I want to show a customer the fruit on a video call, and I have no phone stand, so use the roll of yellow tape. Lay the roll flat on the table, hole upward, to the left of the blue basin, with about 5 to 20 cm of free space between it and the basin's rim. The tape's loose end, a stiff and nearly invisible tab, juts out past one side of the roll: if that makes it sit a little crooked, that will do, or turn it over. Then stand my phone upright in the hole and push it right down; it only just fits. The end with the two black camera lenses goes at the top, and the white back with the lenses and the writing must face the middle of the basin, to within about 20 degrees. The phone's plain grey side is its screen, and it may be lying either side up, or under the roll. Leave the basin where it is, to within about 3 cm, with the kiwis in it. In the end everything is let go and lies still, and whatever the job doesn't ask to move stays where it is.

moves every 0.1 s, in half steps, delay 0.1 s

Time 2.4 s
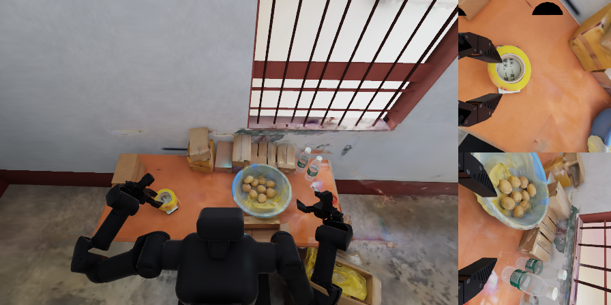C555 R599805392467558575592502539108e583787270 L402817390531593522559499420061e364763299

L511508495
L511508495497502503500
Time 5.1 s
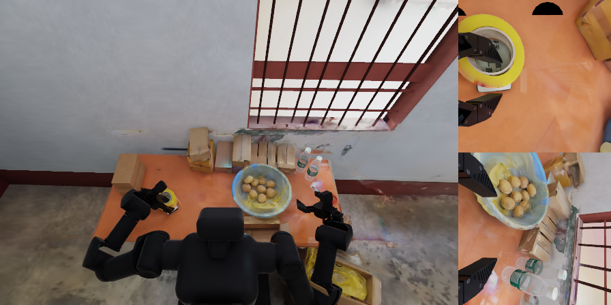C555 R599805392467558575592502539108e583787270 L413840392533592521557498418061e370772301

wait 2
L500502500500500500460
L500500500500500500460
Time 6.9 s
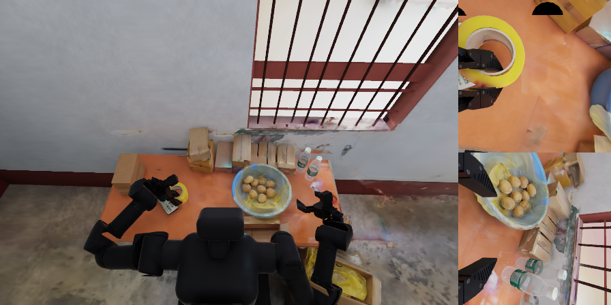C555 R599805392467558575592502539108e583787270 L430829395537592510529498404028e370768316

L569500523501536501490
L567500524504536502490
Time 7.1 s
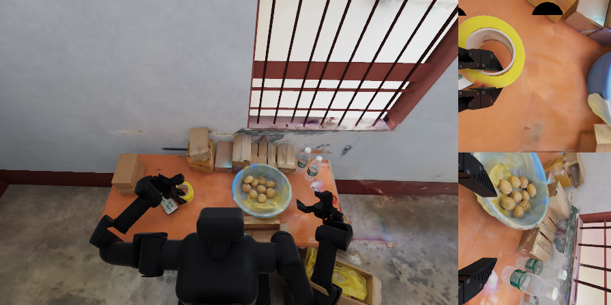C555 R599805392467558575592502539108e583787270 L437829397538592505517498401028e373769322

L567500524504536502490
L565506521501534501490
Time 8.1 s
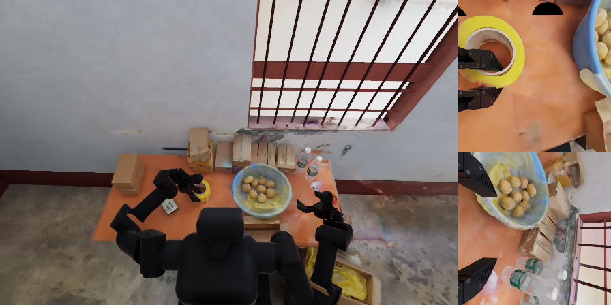C555 R599805392467558575592502539108e583787270 L455837402537593493483499401028e386775337

L500516500
L499516501
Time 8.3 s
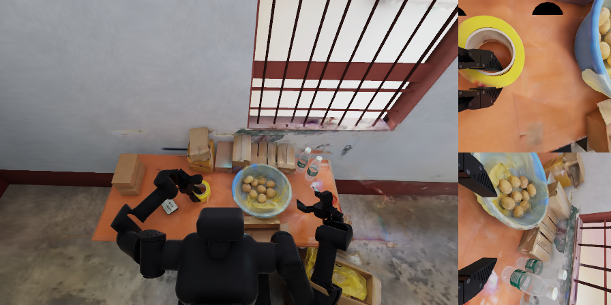C555 R599805392467558575592502539108e583787270 L455839402537593493483499401028e386775337

L499514501
L499514501
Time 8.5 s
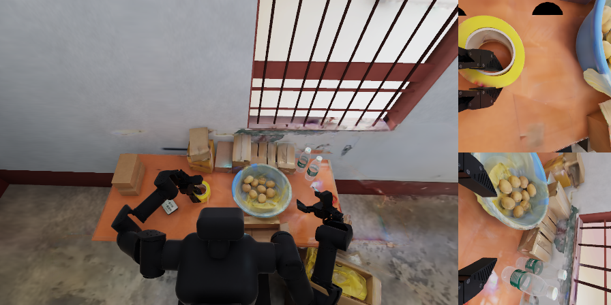C555 R599805392467558575592502539108e583787270 L455841402537593493483499401028e386776337

L501512501
L501506501
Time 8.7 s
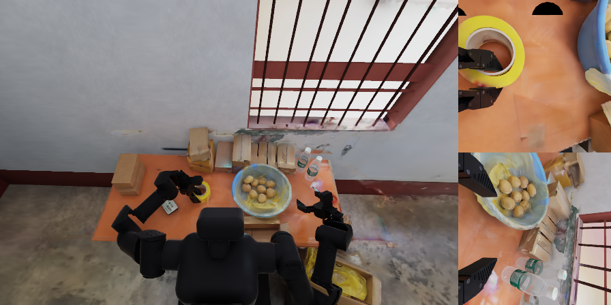C555 R599805392467558575592502539108e583787270 L455842402537593493483499401028e387776336

hold
hold
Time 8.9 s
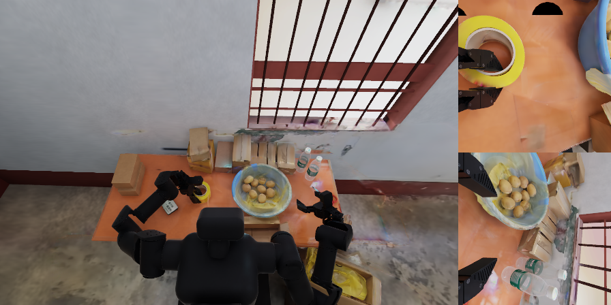C555 R599805392467558575592502539108e583787270 L455842402537593493483499401028e387776336

hold
L499500501501500501525
L499500501501500501525
L500500500500500500522
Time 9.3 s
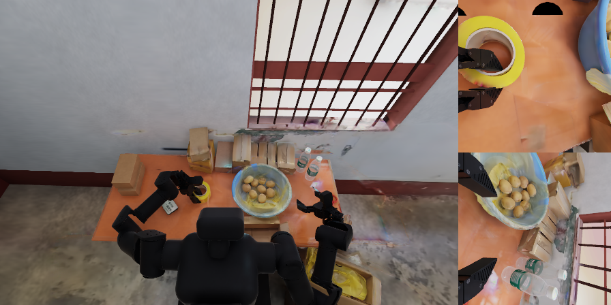C555 R599805392467558575592502539108e583787270 L455842403537593494483500402035e387776336

L499502499500500500510
hold
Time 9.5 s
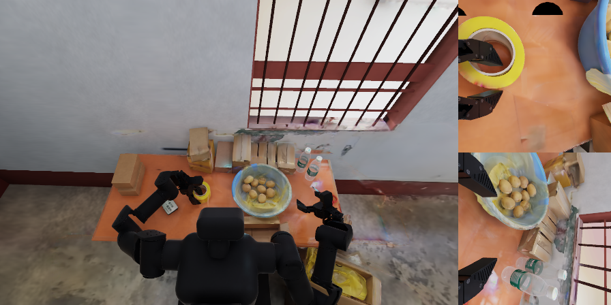C555 R599805392467558575592502539108e583787270 L455842403537593494483500402050e387776336

hold
hold
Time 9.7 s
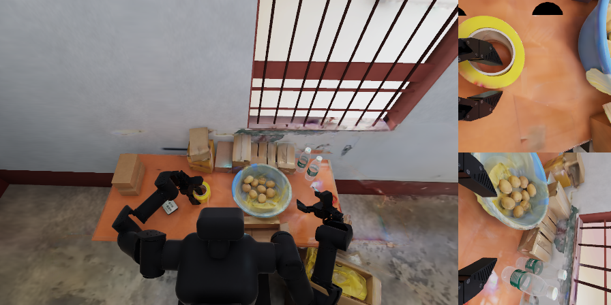C555 R599805392467558575592502539108e583787270 L455843403537593494483500401051e387776336

hold
L483458502
L467416506
L447416514504508502505
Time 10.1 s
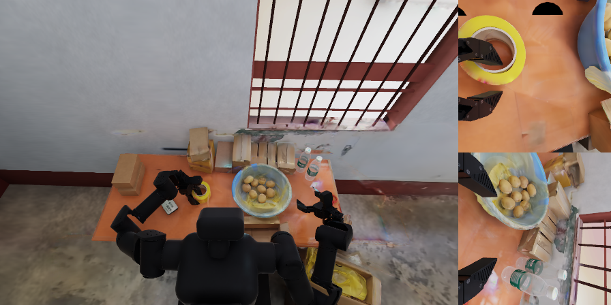C555 R599805392467558575592502539108e583787270 L453838402536593492482499402051e385775336

L442440512506516506505
L429476504505522509512
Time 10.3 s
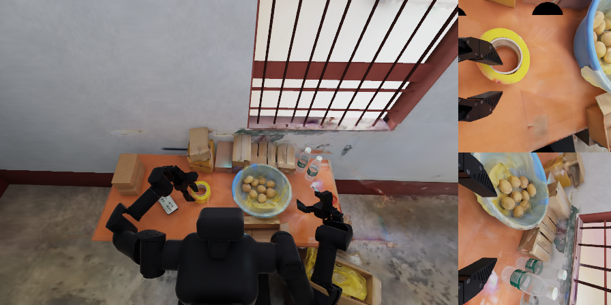C555 R599805392467558575592502539108e583787270 L448830403535593492478500402053e382771336

L426494504507526510510
L443504502504518510507e479468501
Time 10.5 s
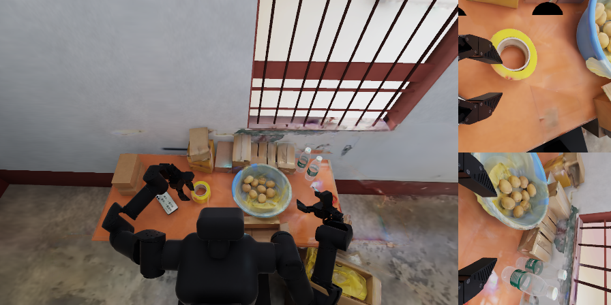C555 R599805392467558575592502539108e583787270 L441828403531595491469502405059e379768336

L446504502505520509512e482468504
L434506500507528510510
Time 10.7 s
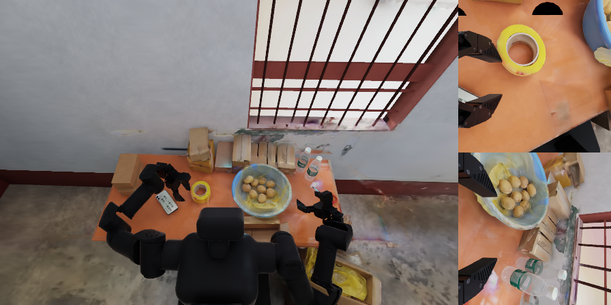C555 R599805392467558575592502539108e583787270 L435829403528596491462502407065e377765336

L443506502504520510507
L445506503504520510511
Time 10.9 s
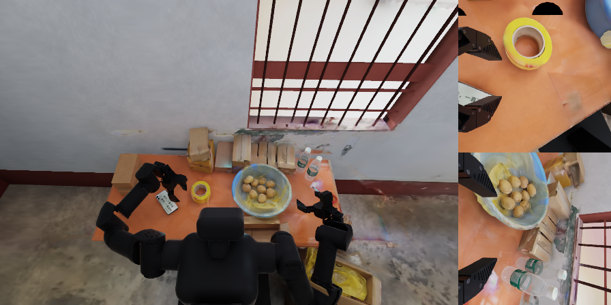C555 R599805392467558575592502539108e583787270 L429830402523597491454503411072e375763336

L435506501505526511509
L441504502504518510507
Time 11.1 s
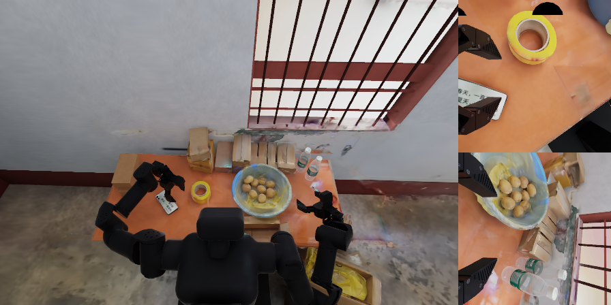C555 R599805392467558575592502539108e583787270 L424831402519598490446502416076e375762336

L445506500504520507511e489476503
L436510500505526509509e490476504
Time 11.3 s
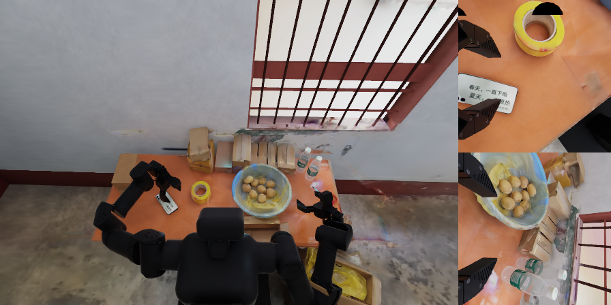C555 R599805392467558575592502539108e583787270 L418831402516598491440502420082e374760336

L445508503504516510507
L459520503504516507508
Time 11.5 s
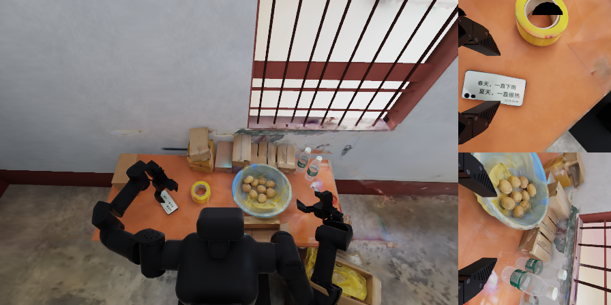C555 R599805392467558575592502539108e583787270 L411832402512599491433501426088e373758336

L462532501503520506506
L466528499501512504500
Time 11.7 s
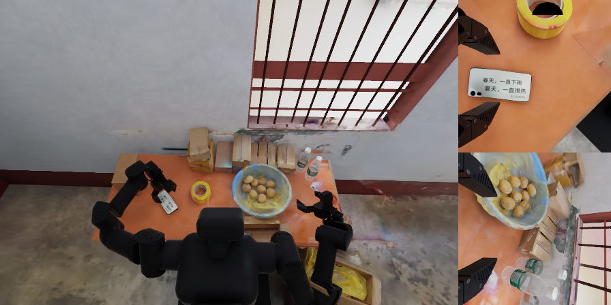C555 R599805392467558575592502539108e583787270 L407835402508599492428500430091e373758336

L483526502501506501500
L491528503500506500500
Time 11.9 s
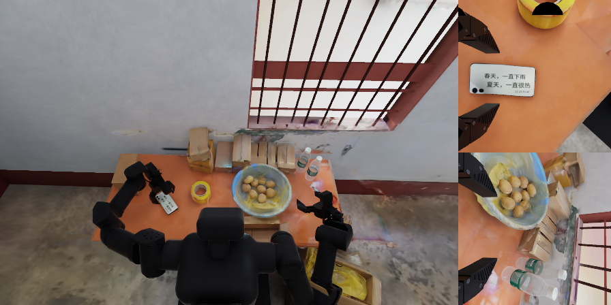C555 R599805392467558575592502539108e583787270 L404838402507599492426500433094e374758337

L497528500
L497522503500502500500
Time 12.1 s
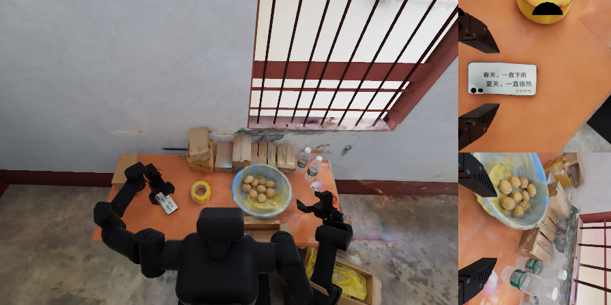C555 R599805392467558575592502539108e583787270 L404841402507599492424500435094e374759337

L497518503
L499516501500502500500
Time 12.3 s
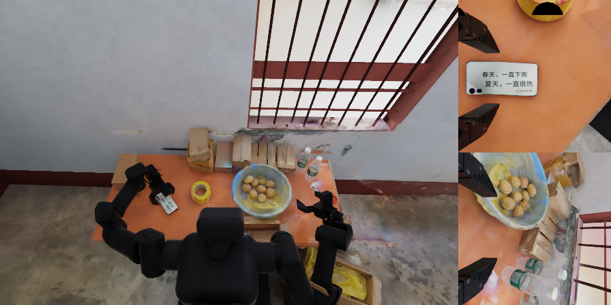C555 R599805392467558575592502539108e583787270 L403843402507599492424500435094e375760338

L499514501
L500516500500504500500
